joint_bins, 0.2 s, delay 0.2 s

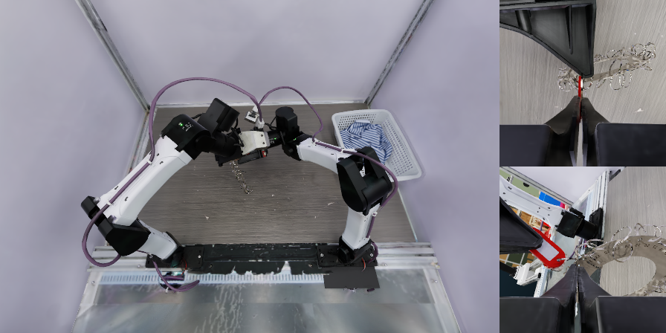R joints 31 110 74 22 -76 42, 278 59 220, -30 95 -5, 55 13 -83, 2. L joints -42 88 99 -69 6 39, 259 77 269, 32 -44 -84, -95 -19 -26, 3. Camera -112 15 856, 49 2 -87, 0 -100 -3

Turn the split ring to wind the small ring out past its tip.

127 127 127 126 127 126 0 128 128 128 128 128 128 0
